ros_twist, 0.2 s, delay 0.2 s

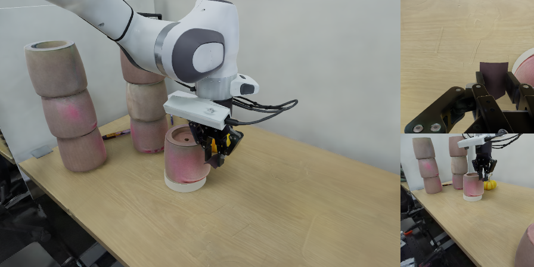R 509 -94 170, -2 -3 -100, -1 100 -3, 32. Camera 76 -368 556, 69 50 -52, 59 -81 0

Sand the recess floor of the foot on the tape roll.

twist: {linear: {x: -0.013, y: -0.021, z: -0.135}, angular: {x: 0.00, y: 0.04, z: -0.01}}
gripper: {position: 0.000}
